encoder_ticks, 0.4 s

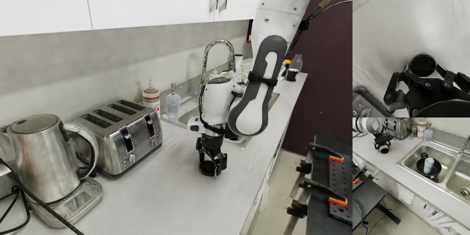R joints -2 44 5 -128 -19 172 -44, 495 52 4, -1 0 -100, -90 45 1, 88. Camera 284 617 526, 48 -75 -46, -84 -54 2
2022,2549,2102,596,1828,4003,1553,88

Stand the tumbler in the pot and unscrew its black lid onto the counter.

1983,2439,2144,541,1841,3944,1535,88
